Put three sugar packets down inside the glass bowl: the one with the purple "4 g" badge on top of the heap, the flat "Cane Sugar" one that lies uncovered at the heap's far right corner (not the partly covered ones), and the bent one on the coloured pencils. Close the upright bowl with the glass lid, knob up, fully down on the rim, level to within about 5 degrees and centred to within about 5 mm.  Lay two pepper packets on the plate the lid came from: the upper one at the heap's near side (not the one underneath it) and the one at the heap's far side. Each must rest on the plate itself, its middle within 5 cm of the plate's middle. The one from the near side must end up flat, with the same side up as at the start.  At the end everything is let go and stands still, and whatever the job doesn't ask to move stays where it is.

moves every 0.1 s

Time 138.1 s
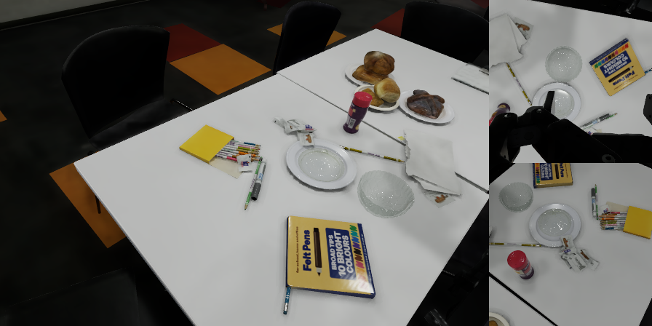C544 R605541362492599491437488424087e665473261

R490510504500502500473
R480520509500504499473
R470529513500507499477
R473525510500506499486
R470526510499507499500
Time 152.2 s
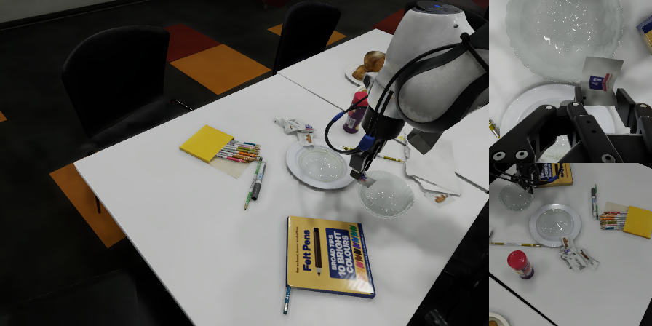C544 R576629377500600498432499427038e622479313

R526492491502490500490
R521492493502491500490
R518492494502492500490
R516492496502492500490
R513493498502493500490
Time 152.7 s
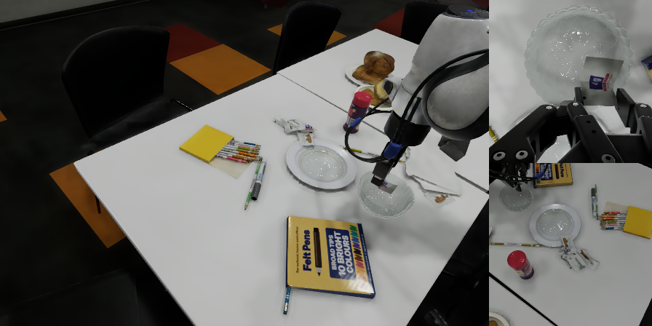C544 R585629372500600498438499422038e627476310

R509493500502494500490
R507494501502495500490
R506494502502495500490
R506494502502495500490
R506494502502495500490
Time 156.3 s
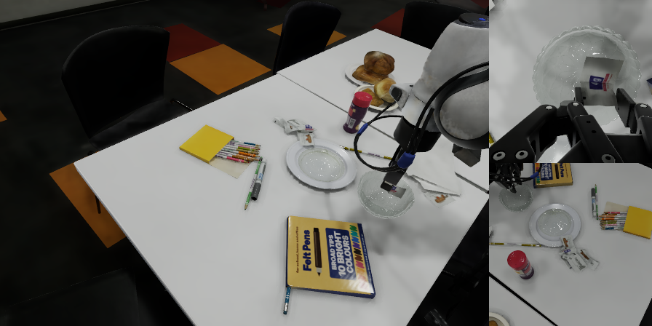C544 R590632371501600499444499417038e628477311

R500526508
R501522508
R501519507
R501517506
R501514506
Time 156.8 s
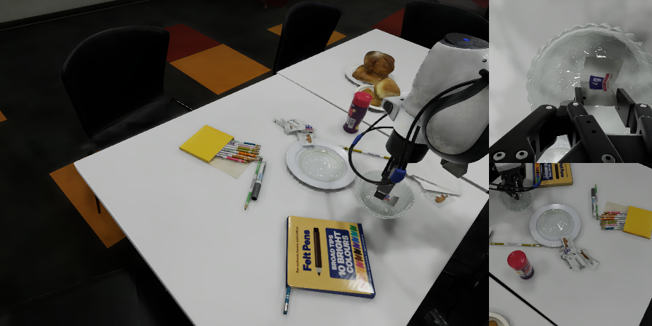C544 R589639372501600498444499417038e624481318

R501512506
R501511506
R501511506
R502510505
R502508505
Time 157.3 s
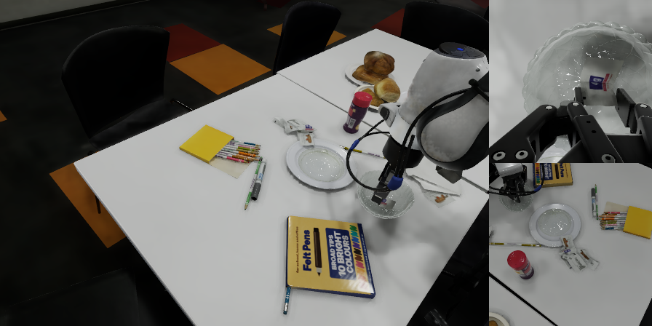C544 R589643372501600498444499417038e622483321

R502505505
R501502505
R501501505
R501500505
R502500503
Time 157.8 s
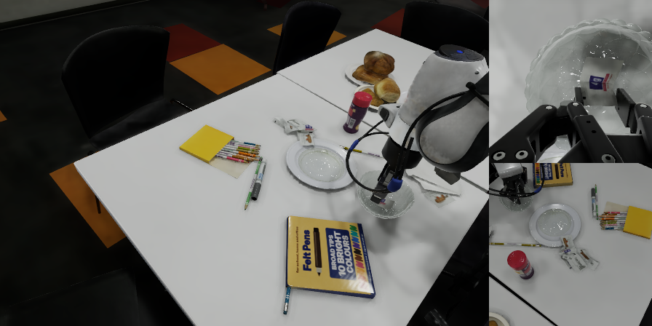C544 R589644373500600499444499417038e622484322

R501501501
hold
hold
R501500498
R501499498
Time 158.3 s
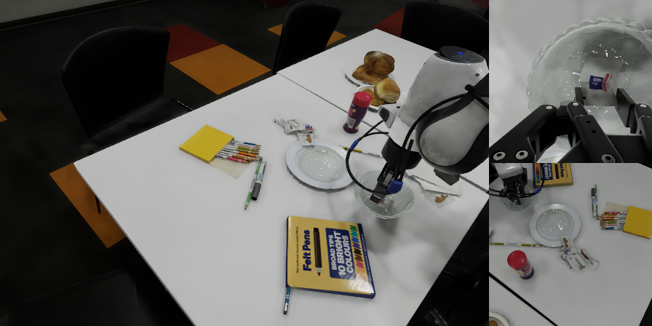C544 R589644374500600500444500417038e622484322

hold
hold
hold
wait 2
R500498500500501500514
R500498500500501500511
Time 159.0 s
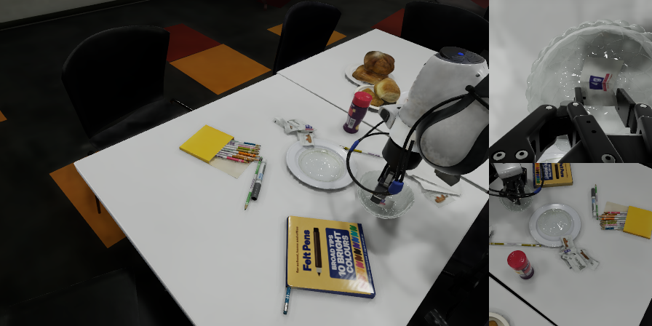C544 R590644373500600500444500417041e622484322

R500498500500500500511
R500498500500500500505
hold
hold
hold
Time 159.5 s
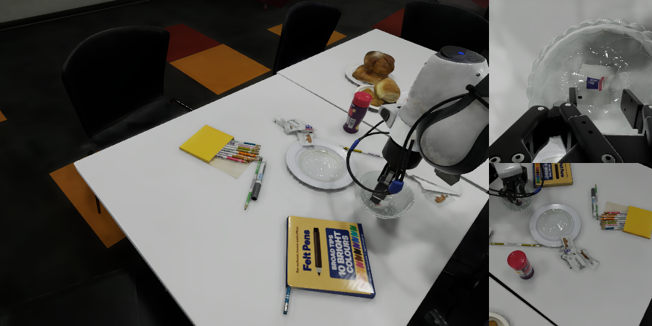C544 R589644374500600500444500417049e622484321

hold
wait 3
R500479501499497500500
R499458502500493500500
R492448515500489500500
R485445527500487500500
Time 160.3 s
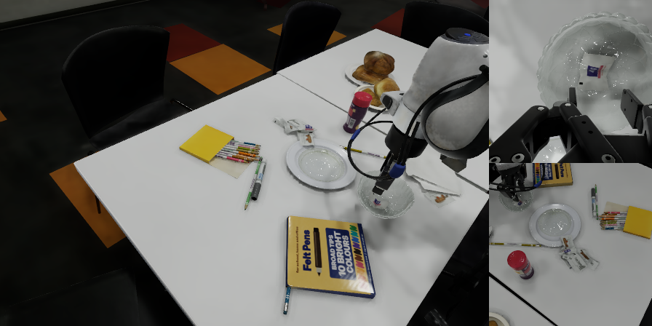C544 R588635376500600501447501415049e625480317

R481461537499487500500
R479478543499488500500
R479494544498489500500
R477504545498489500500
R475510547497488499500
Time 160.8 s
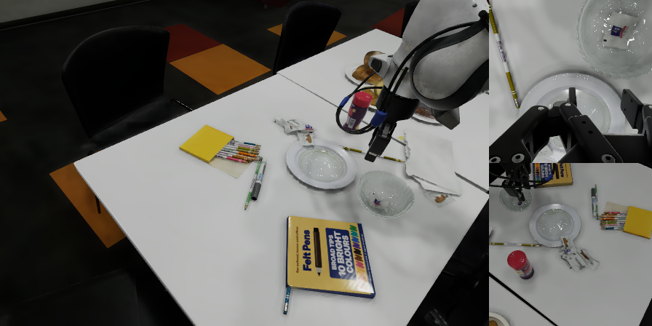C544 R581623389500600502458502409049e626479315

R475512547497489499500
R474512549497489499500
R473511551498489500500
R474511550498489500500
R474512550498489500500
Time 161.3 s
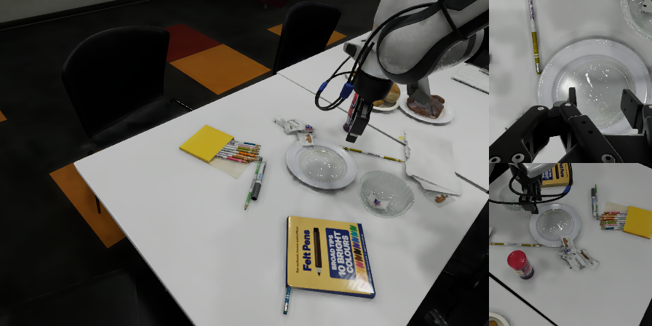C544 R573623404500600502467502405049e622485324

R473512550498488500500
R474513549497489500500
R473516550497489500500
R473519550498489500500
R474521548498489500500
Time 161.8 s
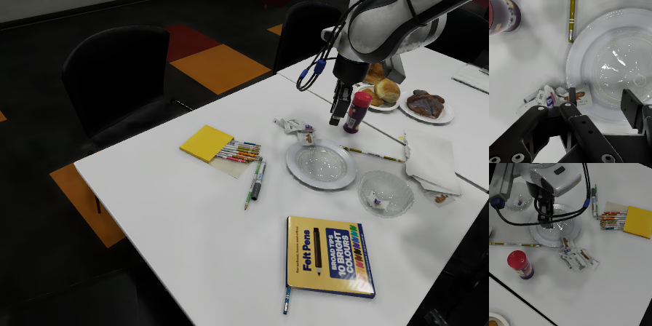C544 R565623419501600502478502403049e617494332

R480521537498491500500
R482522532497492501500
R485521528498493501500
R486519526498494501500
R488518524498494501500
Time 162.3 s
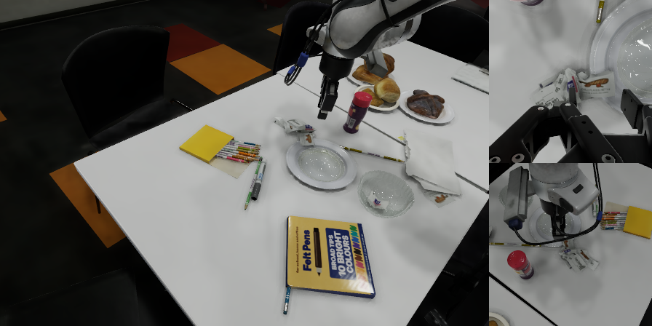C544 R560626428501600502484502401049e614502339

R489517521498494501500
R490516518498495501500
R491516516498495501500
R492516515498495501500
R492516514498495501500
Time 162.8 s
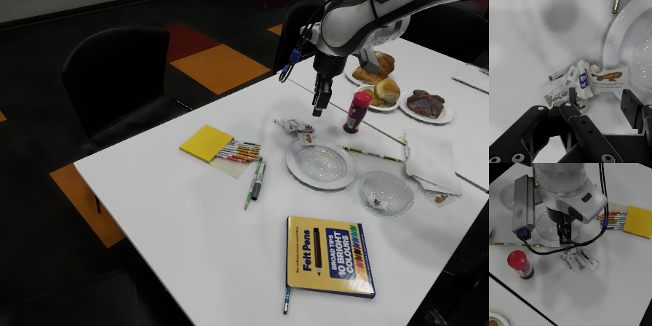C544 R557627433501600502487502401049e613507341

R493515513497496501500
R494514511497496501500
R496514509498497501500
R497513507498497501500
R497513505498497501500
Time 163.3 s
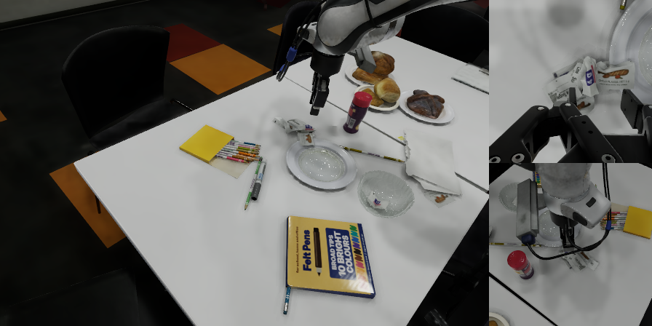C544 R556628435501600502488502401049e612510343

R498512504498497501500
R498512504498497501500
R498511504498498501500
R499508504
R499504502
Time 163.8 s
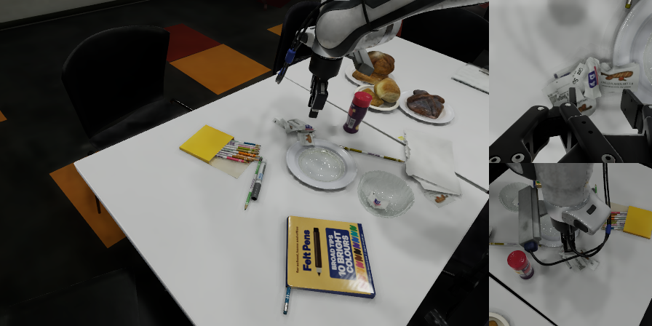C544 R556631436500600500490500401049e613513345

hold
R499498499
R499497498
R500498498
R501499498
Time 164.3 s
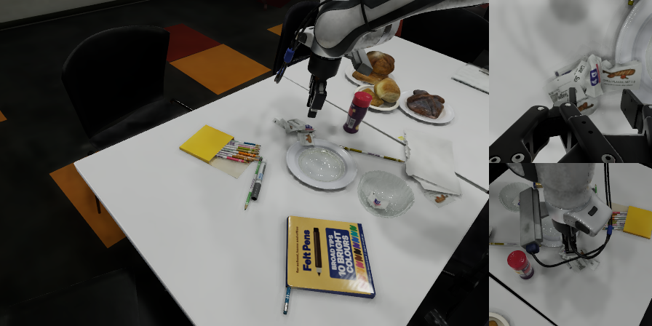C544 R555631436500600500490499400049e612514345

R502499498
R502499498
R502499498
R502499498
R502499498
R501509498500498500484
R501518498500497500484
R501524499500496500488
R499521501501497500500
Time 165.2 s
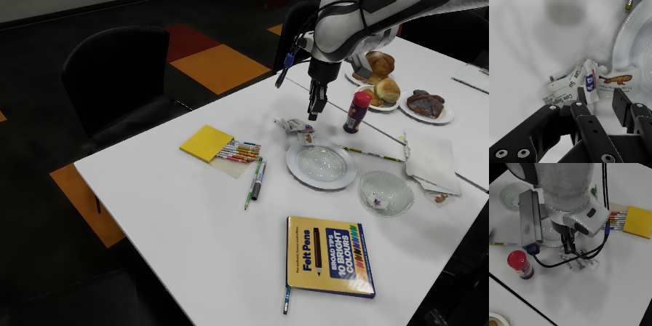C544 R557634435501600498492498400033e612514346

R497521504502497501500
R496519505502497501500
R495518506502497501500
R495517506502497502500
R494516507502497502500
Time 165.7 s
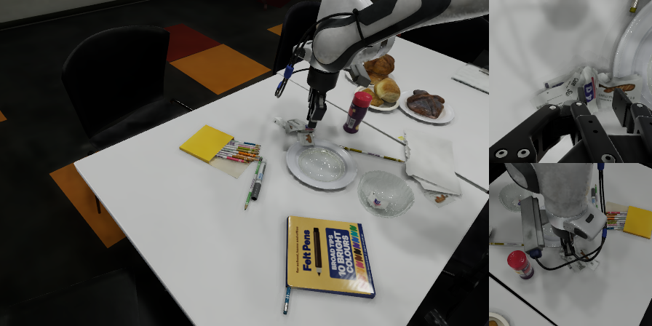C544 R557640434502600498495498400033e612517347

R494515507502498502500
R494515507502498502500
R494514508503498502500
R494511509503498502500
R494508508502499502500
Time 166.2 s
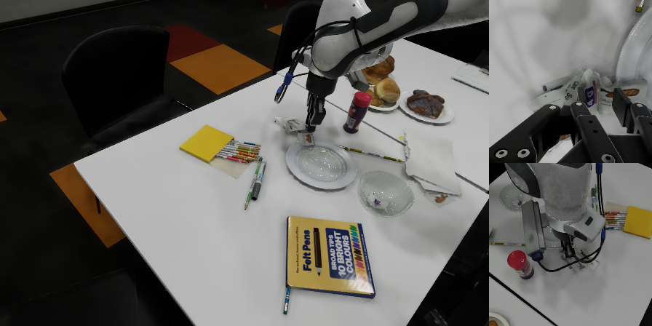C544 R557643434501600498497498400033e612518347

R494506508
R494505508
R494505508
R495505507
R496505505
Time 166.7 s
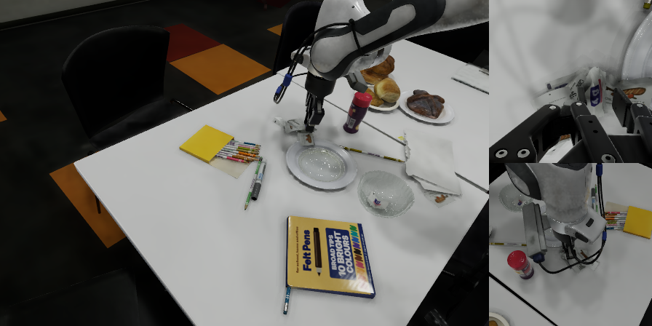C544 R556644435500600499497499400033e611519348

R497503503
R498501501
hold
R499498499
R500498499
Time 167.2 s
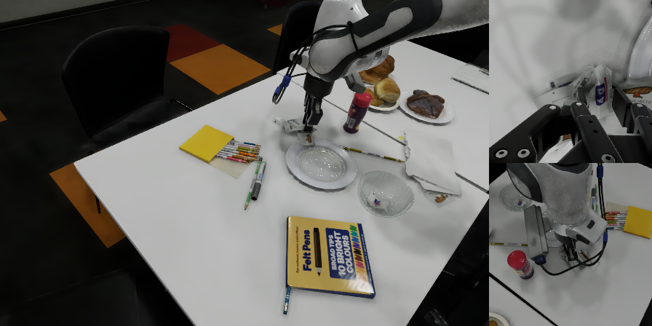C544 R555644436500600500498500400033e611521348

R500499498
R501499498
R501499498
R501499498
R501499498
R501499498
R501499498500500500466
R501499498500500500466
R501499498500500500470
R501499498500500500480
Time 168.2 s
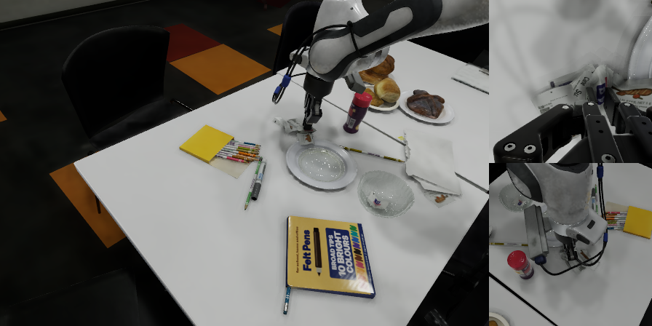C544 R555644436500600500498500400008e611521348

R501499498500500500485
R501501497
R501501498
R501501498
hold
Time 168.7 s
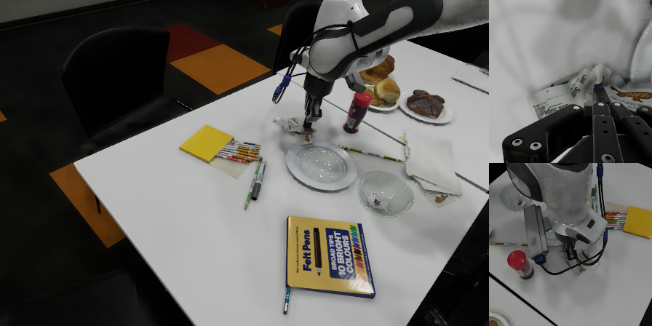C544 R555644436500600500498500400000e611520348

hold
hold
hold
hold
hold
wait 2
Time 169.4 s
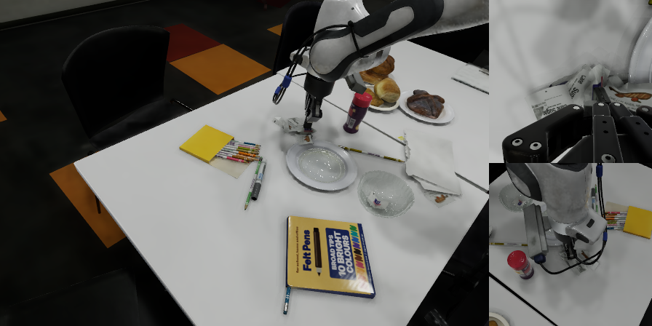C544 R556644435500600500498500400000e611520348

R500498501500500500536
R500496501500500500536
R500496501500500500533
R500496501500500500523
R500496502500500500514
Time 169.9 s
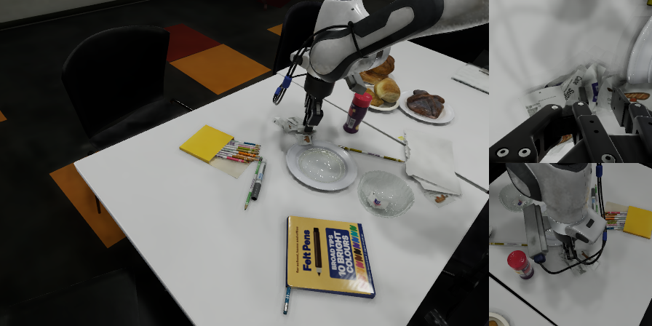C544 R556644435500600500498500400033e611520348

R500495502500500500505
R500495502
R500496502
R500498501
hold
